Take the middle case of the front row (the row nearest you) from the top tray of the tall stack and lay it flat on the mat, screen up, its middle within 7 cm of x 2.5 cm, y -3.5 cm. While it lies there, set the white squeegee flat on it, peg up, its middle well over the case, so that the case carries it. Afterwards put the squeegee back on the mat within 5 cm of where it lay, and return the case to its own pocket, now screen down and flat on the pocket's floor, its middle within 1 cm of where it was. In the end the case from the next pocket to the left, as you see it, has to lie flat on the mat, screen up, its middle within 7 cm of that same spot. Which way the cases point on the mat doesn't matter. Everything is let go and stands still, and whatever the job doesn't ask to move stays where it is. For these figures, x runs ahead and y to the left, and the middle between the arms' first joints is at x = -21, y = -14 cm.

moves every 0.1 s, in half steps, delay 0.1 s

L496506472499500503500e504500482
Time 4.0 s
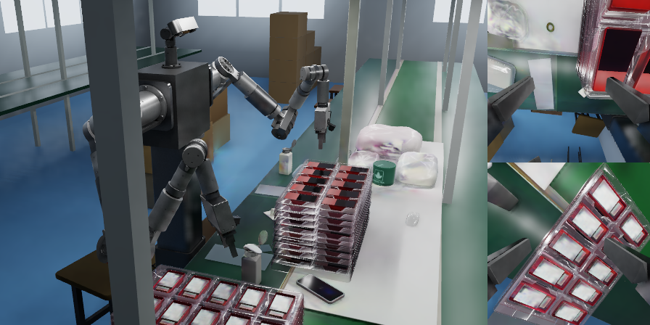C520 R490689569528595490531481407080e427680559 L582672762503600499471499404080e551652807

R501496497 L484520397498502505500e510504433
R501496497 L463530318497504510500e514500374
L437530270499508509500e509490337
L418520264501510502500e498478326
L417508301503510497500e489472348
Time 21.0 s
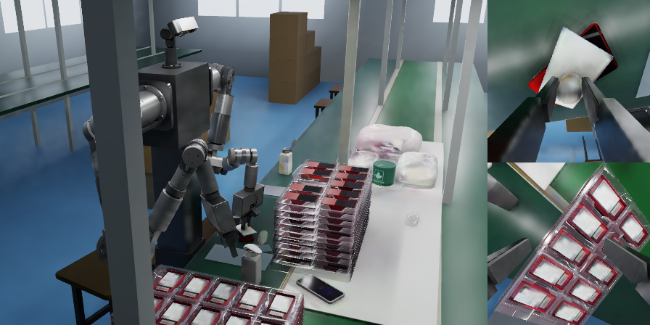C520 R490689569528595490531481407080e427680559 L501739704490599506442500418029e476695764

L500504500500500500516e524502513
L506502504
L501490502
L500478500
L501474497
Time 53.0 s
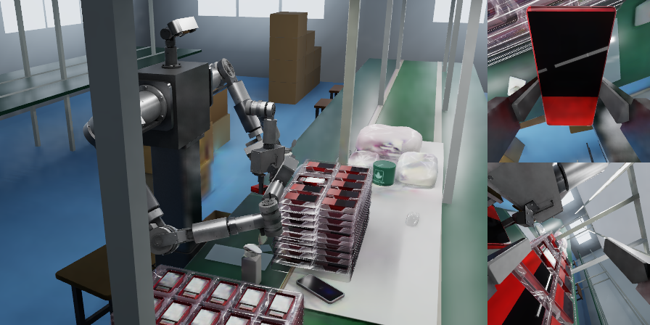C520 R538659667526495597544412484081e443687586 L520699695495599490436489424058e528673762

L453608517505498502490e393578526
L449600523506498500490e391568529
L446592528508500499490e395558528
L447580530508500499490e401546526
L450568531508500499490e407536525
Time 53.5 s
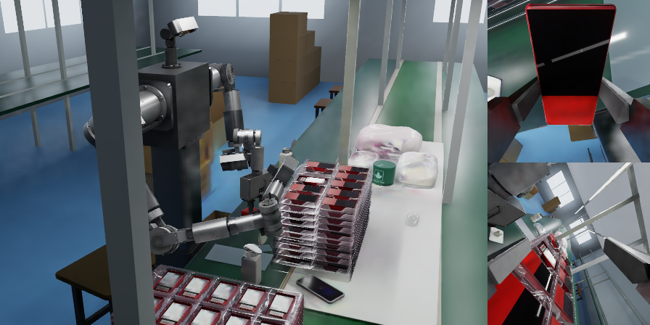C520 R538659667526495597544412484081e443687586 L510724699498600495437495423058e503691768

L453556530506502500490e419528523
L458542524506502500490e435520520
L469530520e452512513
L481518511502502499490e471508508
L491506505e488502502
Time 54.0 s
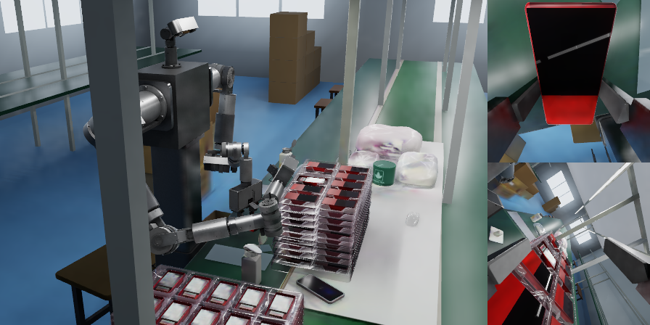C520 R538659667526495597544412484081e443687586 L501736705500600500436500423058e486696773

hold
hold
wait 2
L498512501
L496524501499500503490
L497522503
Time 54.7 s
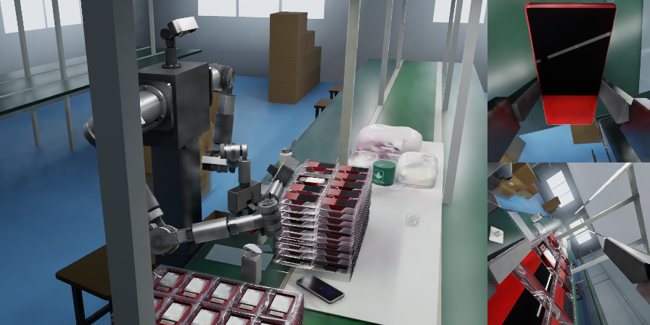C520 R538659667526495597544412484081e443687586 L500737704500600499435499424058e484697773

L499522504e469504503
L499526503e463504503
L493530505
L497518503
L499510503
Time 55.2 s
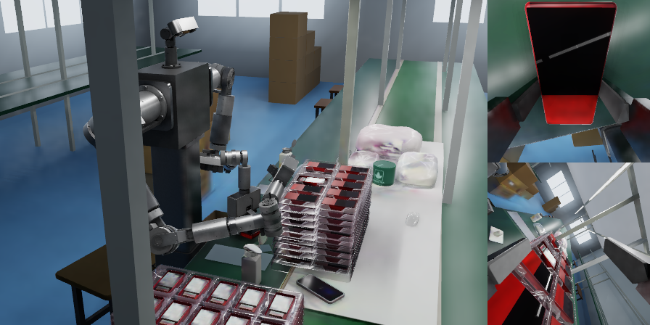C520 R538659667526495597544412484081e443687586 L500743705499600499435498424058e479698775

L500512500e478502497
L500510500501500502518e475500496
L494506502501500502518
L498502501498500501512
hold
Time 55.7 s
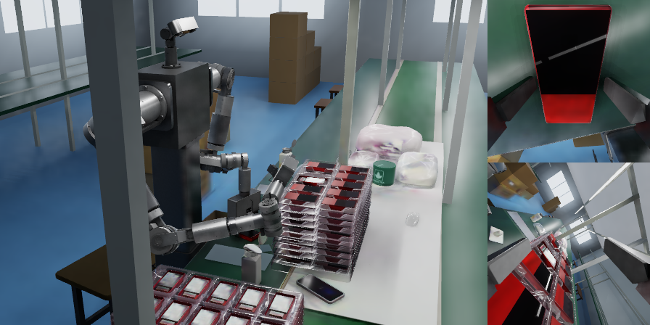C520 R538659667526495597544412484081e443687586 L500746705499600499435499424076e476698775

L500486500
L500468500
L501440497
L501420496e497490456
L500416494e499488449
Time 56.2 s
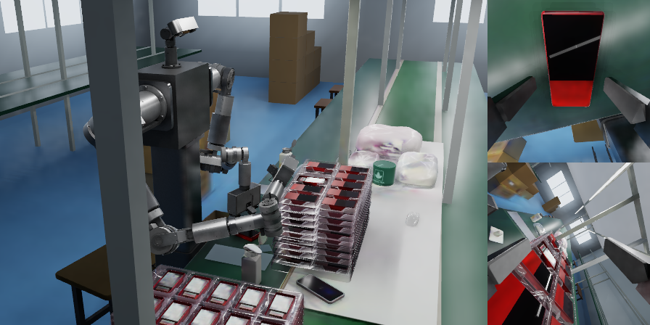C520 R538659667526495597544412484081e443687586 L499738707498600500435499424076e476697772

L499418492
L502440493
L502460493
L501480496
L501494496
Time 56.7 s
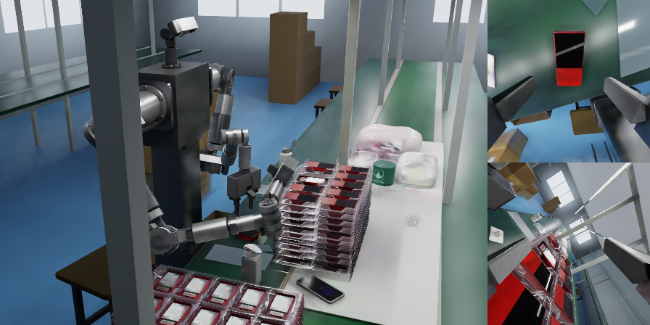C520 R538659667526495597544412484081e443687586 L500722706498600500435499424076e477695763

hold
hold
hold
hold
hold
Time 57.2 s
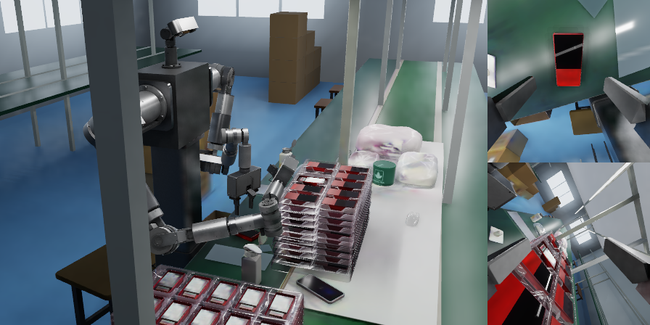C520 R538659667526495597544412484081e443687586 L500722706498600499435498424076e477695762

hold
hold
hold
hold
hold
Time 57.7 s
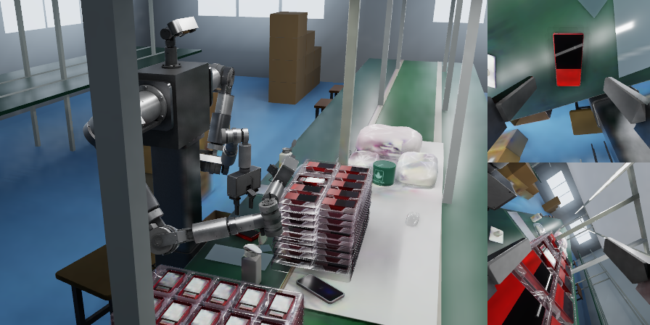C520 R538659667526495597544412484081e443687586 L500722706498600499435498424076e477695762

hold
hold
hold
hold
hold
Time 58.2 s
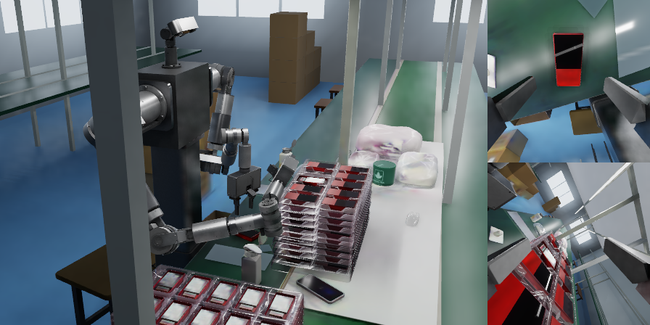C520 R538659667526495597544412484081e443687586 L500722706498600499435498424076e477695762

done
